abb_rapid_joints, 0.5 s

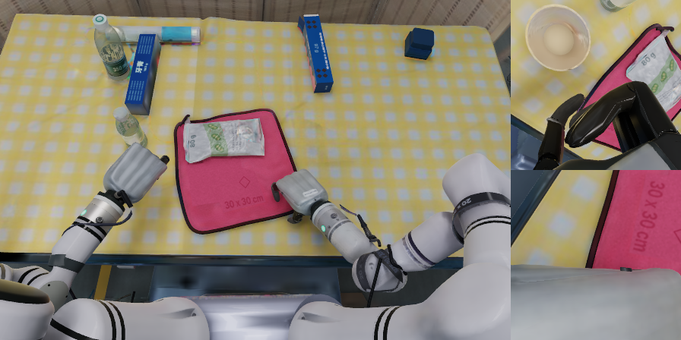R joints 48 -102 -11 -97 -47 72 -42, 280 -85 13, -21 35 -91, 86 51 0, 48, tips -15 94 125, -26 134 137, -30 87 92, -42 91 72, -59 88 68. L joints -18 -88 1 -94 90 71 61, 319 214 108, 27 -13 -95, 76 -57 29, 29, tips 5 94 117, 25 119 137, 32 81 94, 39 80 74, 53 87 60. Camera 12 13 855, 40 -3 -92, 1 -100 4
T_ROB_R: MoveAbsJ [47.9,-102.2,-11.0,-97.1,-47.5,72.1,-41.9], vmax, fine, tool0;
T_ROB_R: g_MoveTo 48.0;
T_ROB_R: Set_thumb [-15.0,94.2,124.8];
T_ROB_R: Set_index [-25.5,133.6,136.7];
T_ROB_R: Set_middle [-29.9,86.7,92.1];
T_ROB_R: Set_ring [-41.8,91.5,71.5];
T_ROB_R: Set_little [-59.1,88.4,68.3];
T_ROB_L: MoveAbsJ [-17.7,-87.9,0.9,-94.5,90.5,70.7,60.6], vmax, fine, tool0;
T_ROB_L: g_MoveTo 29.2;
T_ROB_L: Set_thumb [4.7,93.8,116.9];
T_ROB_L: Set_index [24.7,118.7,137.1];
T_ROB_L: Set_middle [31.8,81.1,93.7];
T_ROB_L: Set_ring [38.8,80.3,73.9];
T_ROB_L: Set_little [53.1,86.9,59.7];

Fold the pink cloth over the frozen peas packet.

T_ROB_R: MoveAbsJ [47.8,-102.8,-11.1,-96.3,-47.4,72.1,-41.9], vmax, fine, tool0;
T_ROB_R: g_MoveTo 0.0;
T_ROB_R: Set_thumb [-10.0,104.7,107.3];
T_ROB_R: Set_index [-24.5,115.5,130.7];
T_ROB_L: g_MoveTo 29.1;
